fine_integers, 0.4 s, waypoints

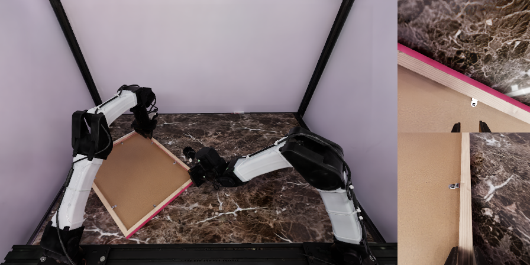R 313 51 25, 56 56 -62, 71 -71 0, 14. L 491 260 60, 9 -2 -100, -26 -97 0, 16. Camera -177 16 671, 75 1 -66, 0 -100 -1
31327,5149,2513,-23649,-9809,-11503,1400,49083,26013,5988,30991,-4105,1422,1624

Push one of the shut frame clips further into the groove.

31351,5133,2518,-23774,-9836,-11541,0,48811,25913,4555,31034,-4521,876,1726
